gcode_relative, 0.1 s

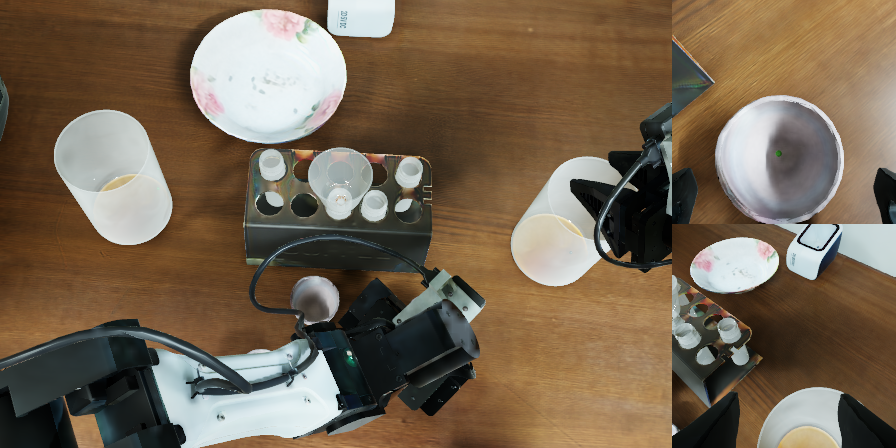R 319 -272 229, 67 55 -50, 61 -79 -4, 48. L 211 -124 41, 44 -40 -80, -69 -72 -2, 89. Camera 4 3 856, 38 -4 -92, 1 -100 4

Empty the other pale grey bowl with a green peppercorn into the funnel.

T1 G91 G1 X0.0 Y0.0 Z0.0 A0.0 B0.0 C0.0 S49.2
T2 G91 G1 X-0.5 Y0.3 Z-3.7 A0.4 B0.1 C-0.3 S89.7
